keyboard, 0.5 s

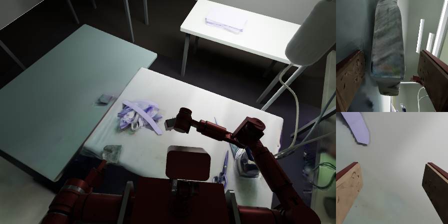R 66 991 464, -11 98 18, 96 6 27, 53. L -352 1125 282, 44 0 90, 0 -100 0, 47. Camera 1142, 2 87 50, 100 -2 0

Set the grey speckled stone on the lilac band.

L> d5 r4 w12 x7
